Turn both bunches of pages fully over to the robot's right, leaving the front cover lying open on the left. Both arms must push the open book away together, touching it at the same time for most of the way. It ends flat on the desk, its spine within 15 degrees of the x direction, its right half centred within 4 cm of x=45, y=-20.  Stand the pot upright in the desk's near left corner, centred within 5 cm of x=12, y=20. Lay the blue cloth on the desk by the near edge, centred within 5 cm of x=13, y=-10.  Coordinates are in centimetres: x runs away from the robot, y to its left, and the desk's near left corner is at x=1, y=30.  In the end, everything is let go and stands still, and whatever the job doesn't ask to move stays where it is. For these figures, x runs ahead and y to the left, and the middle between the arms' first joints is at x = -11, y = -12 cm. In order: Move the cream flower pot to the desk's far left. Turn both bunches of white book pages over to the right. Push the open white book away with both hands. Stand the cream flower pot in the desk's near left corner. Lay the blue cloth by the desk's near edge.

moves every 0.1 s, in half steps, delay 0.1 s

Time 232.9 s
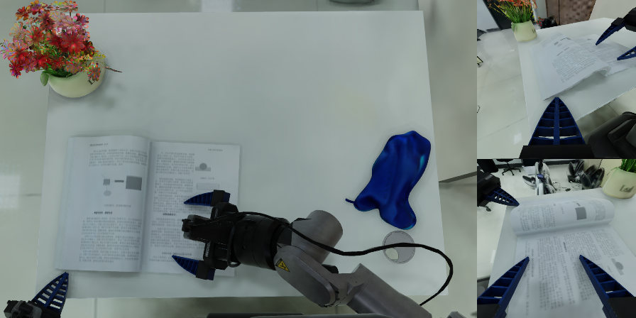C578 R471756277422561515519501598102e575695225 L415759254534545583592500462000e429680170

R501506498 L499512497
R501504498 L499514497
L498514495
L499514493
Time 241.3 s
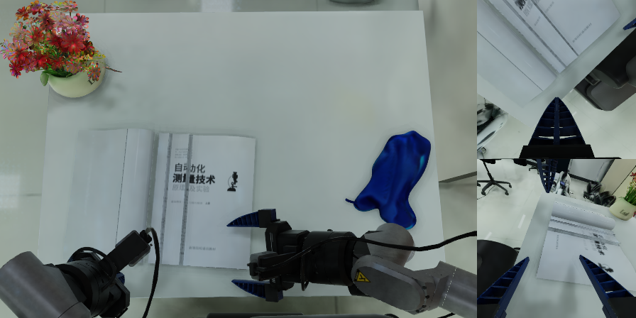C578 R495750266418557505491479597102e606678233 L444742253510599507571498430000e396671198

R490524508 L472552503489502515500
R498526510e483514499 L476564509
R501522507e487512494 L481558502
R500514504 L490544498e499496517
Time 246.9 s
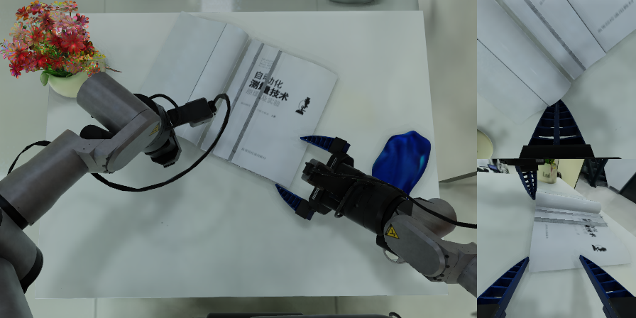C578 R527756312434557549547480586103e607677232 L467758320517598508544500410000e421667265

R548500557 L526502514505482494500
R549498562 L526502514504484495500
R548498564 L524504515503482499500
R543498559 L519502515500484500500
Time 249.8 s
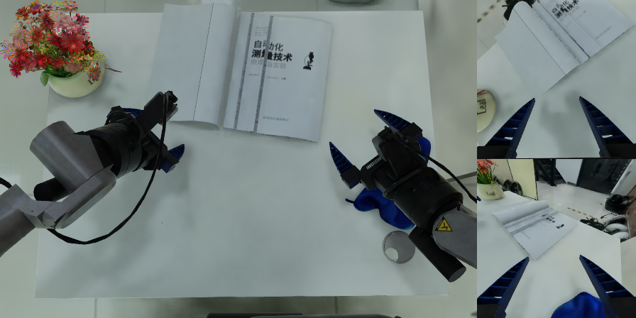C578 R556740323457548576584491554103e620658234 L460746323534583545575505434095e400666243

R541492444488552517500 L401482494535476472500e460496391
R533498447475550511500 L399482495535476472500
R526504448462546507500 L396484496535476472500
R517498457463542505500 L406490503531476475500
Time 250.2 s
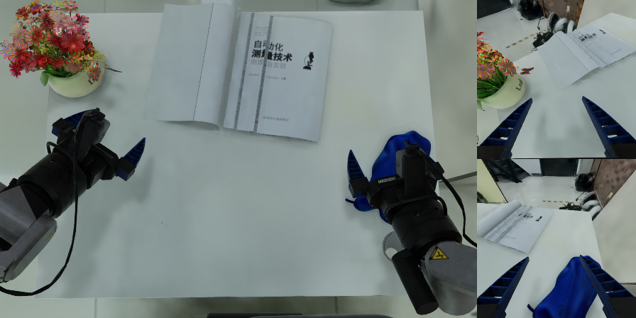C578 R566739313485557581599503516103e622656231 L440740325540558571586504448102e391664224

R517500459463540503500 L417498508529478476500
R516504457463542505500 L432502524525466485500
R513502462464542506500 L440508534518454495500
R513504466467540505500 L447506544518448490500
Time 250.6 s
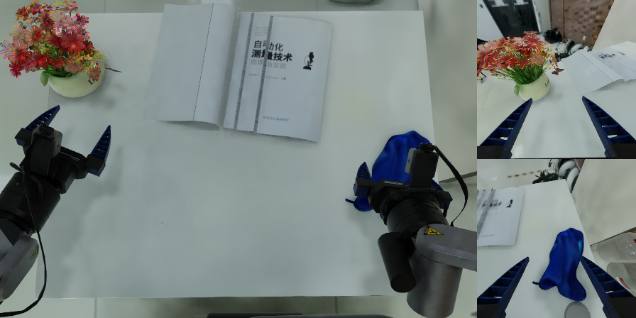C578 R573741302508579561598505481103e621655237 L425739329529537588595503468102e395671218

R514504469470538504500e483518523 L445510547517448492500
R509502480479528502500e487516514 L462508535511462494500
R504502491488518501500 L472504522507474494500
R502502496495508502500 L483500512503488497500
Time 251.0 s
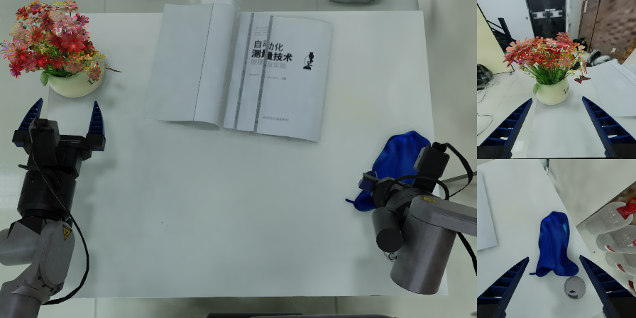C578 R576742295519589541590500457103e619657241 L416740337502527596600502497102e415690211

L496500505
L496500500
hold
hold
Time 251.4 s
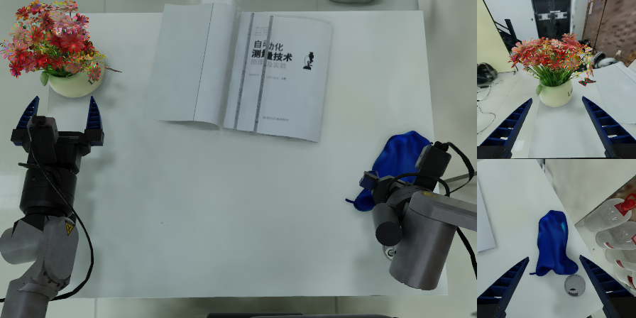C578 R576742295519590540590500455103e618657242 L415740338500526597600501500102e418692212

R498510504 L495502515
R501516507500502500500 L492502532
R502532514500504500500 L493498558
R503544523500508500500 L493498574
R505548522498506499500 L497494578
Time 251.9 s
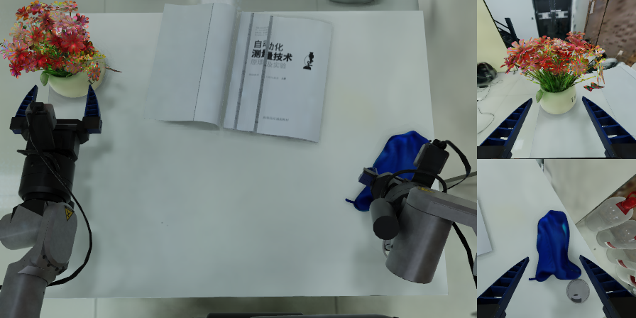C578 R577747298520590539588501453103e617659242 L414741346499526596600500501102e417691220

R507544523500504500500 L501496575
R508538521 L502498558
R508536517 L502496543
R505526509 L501500531
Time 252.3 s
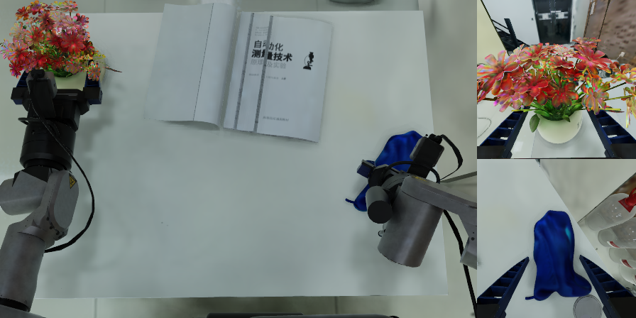C578 R578755302521590539587501450103e614664243 L413741359499526597600500501102e417688235

R502520501 L500498529
R498512499 L499498517
R499506497 L499496506
hold
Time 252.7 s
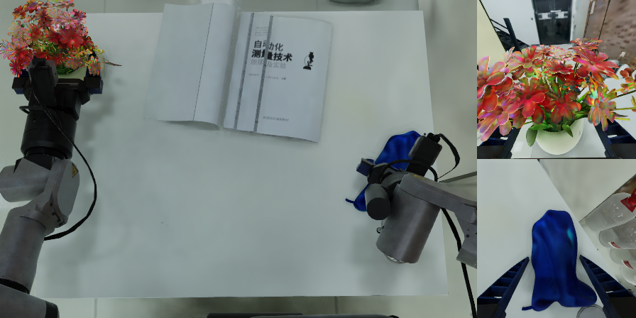C578 R579758304522590539587501450103e612665243 L413741364500526597600500500102e418685241

hold
hold
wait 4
R499500497498500499460 L500500500500500500460
R501500498498500499460 L500500500500500500460
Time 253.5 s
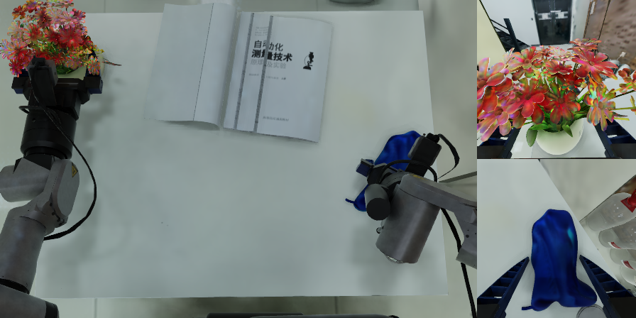C578 R579758303522590539587500451095e612665243 L413740364500526597600500500096e418685241

R499500502500500500460 L500502500500500500460
R499498502500500500460 L500502500500500500460
R499498502500500500460 L502502501500500500460
R499500502500500500460
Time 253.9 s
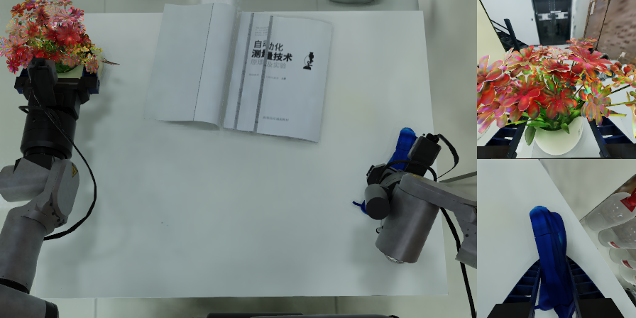C578 R579758303522590538587500451040e612665244 L413740364499526597600501500091e418685241

R500500500500500500464
R501500498500500500464
R500500500500500500465
R500500500
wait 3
R495492497500496500490 L501490498
R489482495502490501490 L500478496
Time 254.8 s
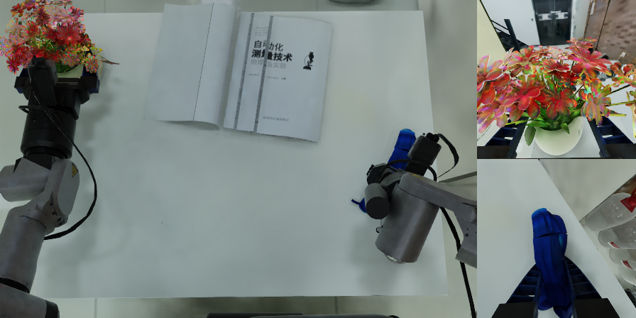C578 R578758303522590538587500451036e613665244 L414740364500526597600501500090e418686240

R478462490502482501490 L496456485
R471448487502476501490 L493440477503498499460
R475456493502480501490 L487442476503496497460
R484470497502488501490 L483452479505496498460
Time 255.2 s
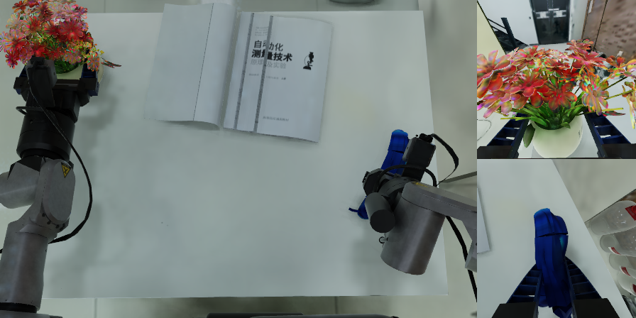C578 R574751301515590542593501463036e615661243 L415734360501528596600500499086e420690232

R494484499502494501490 L487470490504496500460
R499494502 L492486498e509506495
L495490502
L492490503
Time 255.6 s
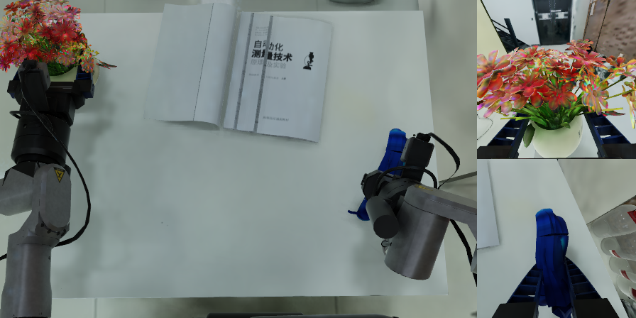C578 R572748301513589543594502466035e617659243 L414730358500527596600500501086e423693227

L493490501
L493490501
L495492502
L495496502
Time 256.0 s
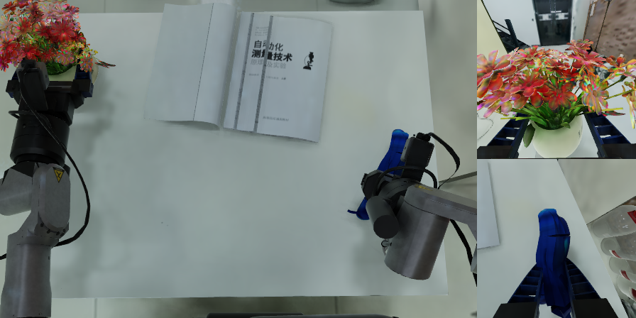C578 R572748301513589543594502466034e617659243 L414729358499526597600500501086e423693227

L497496501
hold
hold
hold
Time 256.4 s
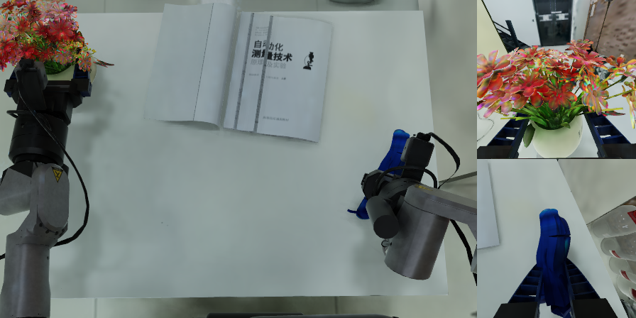C578 R572748301513589543594502466033e617659243 L413729358499526597600500501086e423693227

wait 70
R489500495500494500490 L503500484500504500490
R480500491500488500490 L504500467
R454500481502472501490 L508504431497510501490
R436500473504460502490 L514504403498514499490
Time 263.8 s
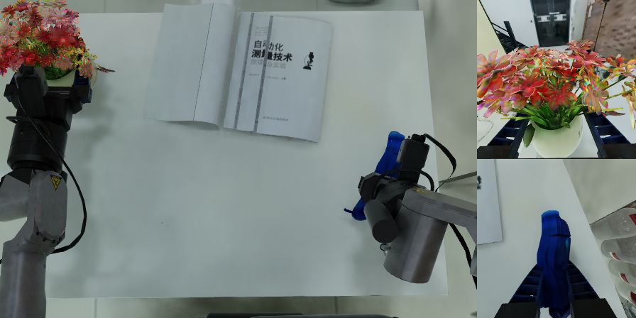C578 R569748300510589545596502474032e616659243 L415728354502525597600500498086e420692222

R419502461502452501490 L514508388499516502490
R414502458502446501490 L518512385497518501490
R406502459503444503490 L519514383496518500490
R410500461503446503490 L519512383497518503490
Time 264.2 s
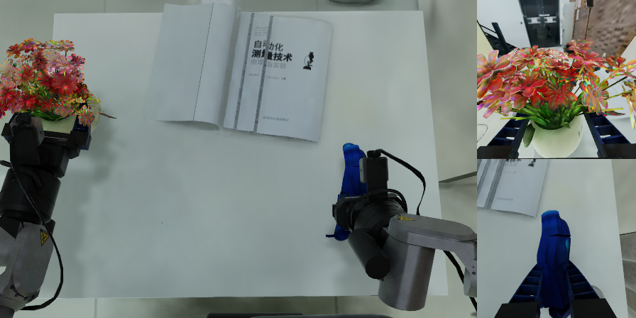C578 R553748293493588548599502510032e616660243 L418727332513524596599500487086e405682206

R409500458503446503490 L519512383497518501490
R410498461504446502490e484516510 L519510383497518501490
R410500461504446502490e480518515 L519510383495518502490
R408500460503448503490 L517510382496516500490
